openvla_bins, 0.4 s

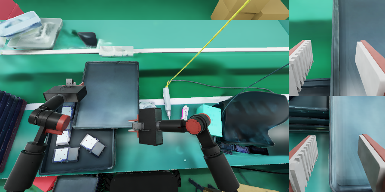R -60 140 575, -73 16 67, -2 -98 21, 37. L -353 -61 656, -3 -44 90, 100 0 4, 36. Camera 763, 3 -40 -91

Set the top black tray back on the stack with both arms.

129 135 146 127 128 126 73 127 134 145 129 128 128 77
